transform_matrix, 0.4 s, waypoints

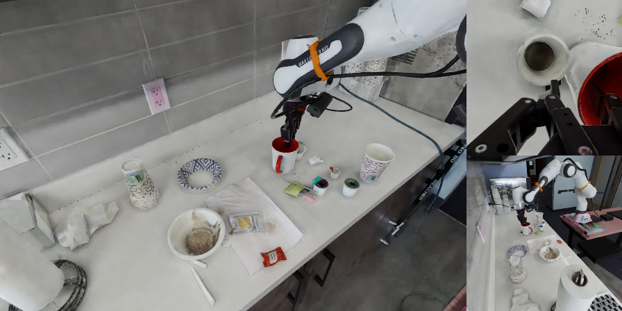R 676 7 89, -5 6 -100, -44 89 8, 34. Camera 163 513 648, 66 -36 -66, -52 -85 -6
matrix: -0.894 -0.445 -0.054 0.676 -0.447 0.892 0.062 0.007 0.020 0.079 -0.997 0.089; gripper: 0.034

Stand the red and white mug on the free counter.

matrix: -0.886 -0.463 -0.035 0.678 -0.464 0.883 0.068 0.009 0.000 0.077 -0.997 0.099; gripper: 0.000
